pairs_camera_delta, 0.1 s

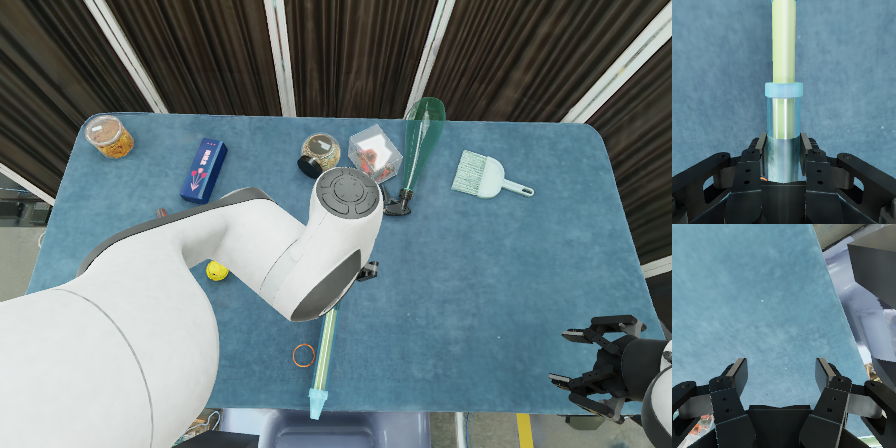R 345 200 553, -27 21 94, -48 81 -32, 60. L 4 96 694, -3 40 92, 99 16 -4, 26. Camera 813, 2 -37 -93

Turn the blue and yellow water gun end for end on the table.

R: position x=+62 y=+9 z=-1 rotation rx=-1.5 ry=-1.1 rz=-6.7 grip=+1 | L: position x=+12 y=+13 z=-5 rotation rx=+0.7 ry=+6.8 rz=+15.5 grip=-26
